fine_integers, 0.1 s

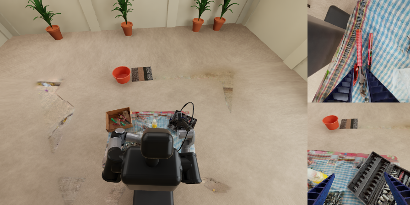R 442 -218 247, 81 13 -57, 16 -99 0, 103. L 122 38 67, -23 16 -96, 85 51 -12, 26. Camera -99 -11 1308, 56 1 -83, 2 -100 0
44209,-21761,24661,-27063,-2093,-14259,10340,12229,3762,6718,-14225,-24815,-299,2648

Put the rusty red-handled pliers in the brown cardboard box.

44209,-21761,24661,-27063,-2093,-14259,10340,11519,4139,4348,-14077,-24792,-282,2634
